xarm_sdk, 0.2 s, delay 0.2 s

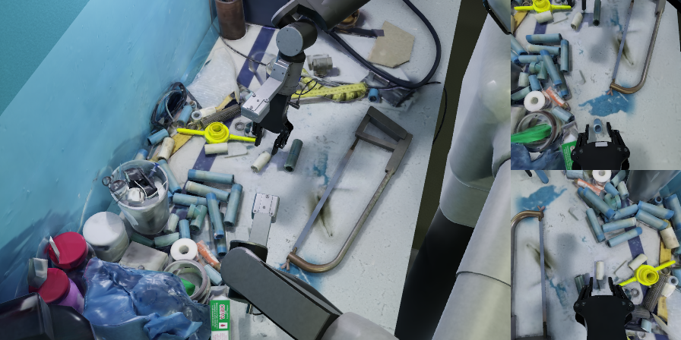R 439 -60 52, 10 37 -92, 97 -26 0, 36. L 346 283 39, 4 -28 -96, -99 -14 0, 43. Camera 193 732 1090, 19 -56 -81, -95 -32 0
right.set_servo_cartesian([438.9, -60.1, 51.7, 179.8, -22.5, 75.2])
right.set_gripper_position(437)
left.set_servo_cartesian([345.6, 282.8, 38.6, 179.9, -16.6, -82.0])
left.set_gripper_position(525)

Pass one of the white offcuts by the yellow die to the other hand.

right.set_servo_cartesian([439.3, -56.7, 31.4, 179.8, -22.2, 75.9])
right.set_gripper_position(453)
left.set_servo_cartesian([345.8, 282.8, 38.7, 180.0, -16.6, -82.0])
left.set_gripper_position(535)
